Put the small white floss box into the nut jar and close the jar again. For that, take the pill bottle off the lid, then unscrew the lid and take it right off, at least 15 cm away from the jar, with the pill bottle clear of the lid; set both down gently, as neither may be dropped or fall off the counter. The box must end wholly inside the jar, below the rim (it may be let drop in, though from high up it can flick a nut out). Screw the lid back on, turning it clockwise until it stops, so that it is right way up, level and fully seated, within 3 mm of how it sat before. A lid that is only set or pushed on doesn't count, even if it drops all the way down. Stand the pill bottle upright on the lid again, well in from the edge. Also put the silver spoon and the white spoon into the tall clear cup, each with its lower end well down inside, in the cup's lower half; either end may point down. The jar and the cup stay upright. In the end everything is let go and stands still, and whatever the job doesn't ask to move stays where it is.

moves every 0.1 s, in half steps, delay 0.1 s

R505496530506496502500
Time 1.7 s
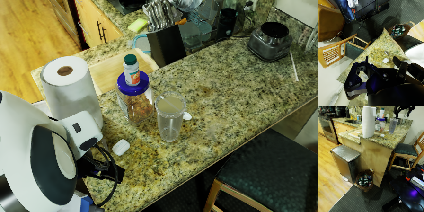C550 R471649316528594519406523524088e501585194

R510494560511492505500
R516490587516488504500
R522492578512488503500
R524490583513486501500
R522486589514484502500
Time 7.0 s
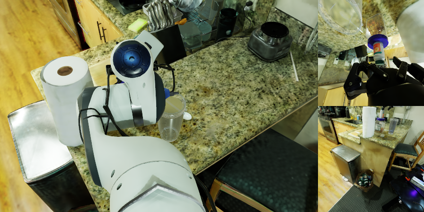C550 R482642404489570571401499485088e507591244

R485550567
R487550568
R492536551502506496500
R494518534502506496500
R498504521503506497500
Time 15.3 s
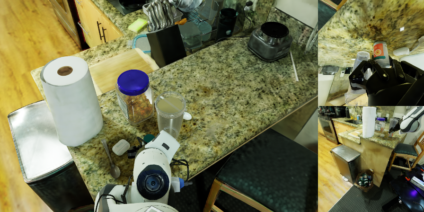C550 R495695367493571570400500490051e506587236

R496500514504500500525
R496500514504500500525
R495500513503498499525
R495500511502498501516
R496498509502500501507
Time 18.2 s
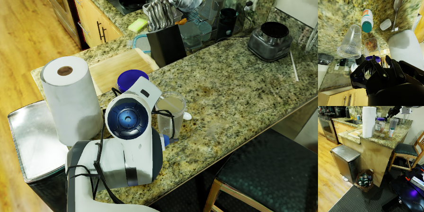C550 R480653375489574567401499484038e505584221

R497492607484506496467
R503508614484504496477
R506514615484502496487
R507514618484502496500
R506510591488502497500
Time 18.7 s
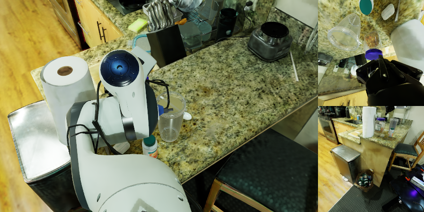C550 R479650391492579560401500487000e505588237

R505508593488500497500
R507508594488500497500
R507506603486498496500
R506504585489498495500
R503510586489496495500
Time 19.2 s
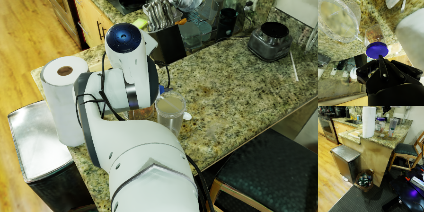C550 R480652406493583555401499488000e505596253

R501512581491496496500
R501512576491494496500
R503512571493494497500
R505510556493494495500
R505512545495494496500
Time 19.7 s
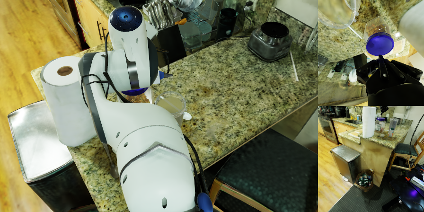C550 R480654418493586551401498488000e505606267

R504514536495494496500
R506516528495494496500
R507516525498494495500
R509516521498494495500
R509516519498496495500
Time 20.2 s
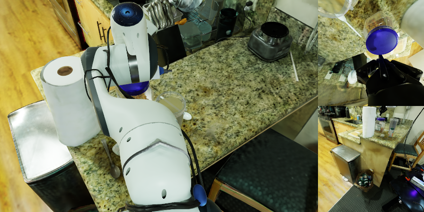C550 R480657423492587549401498488000e504614273

R510516517496496494500
R510512513496496494500
R510506508498496495500
R510504506498496495500
R512502503498496495500
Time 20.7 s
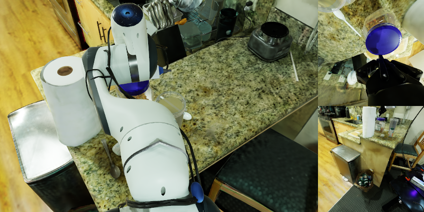C550 R480659425492587549401498488000e503617276

R513500501498496495500
R511502500498496495500
R509502499497496497500
R506502500
R504502502
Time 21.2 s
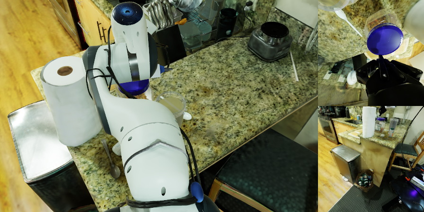C550 R481659425494588548401500486000e503618277

hold
hold
hold
hold
hold
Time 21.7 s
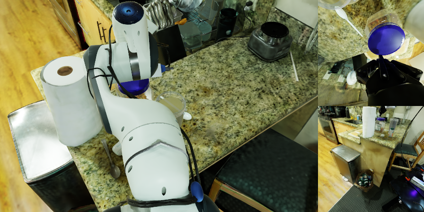C550 R481659426494588547401500486000e503619277

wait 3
R501504498
R501508498
R501512498
R501516498
R501518498
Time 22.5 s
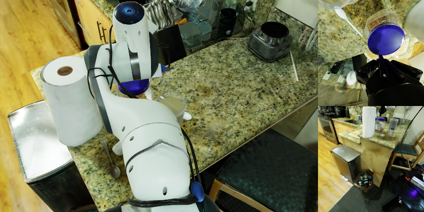C550 R481659426493588547401500486000e504619277

R501520498
R501520498
R500520500
R500518500
R500500500500500500500
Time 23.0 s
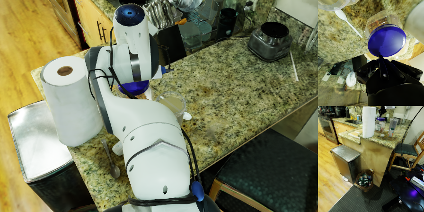C550 R481661425493588546401500486000e504619278

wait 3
R500506500
R500512500503500499500
R487512501
R474512500
R460512497
R453512493
R452512485
R455512479
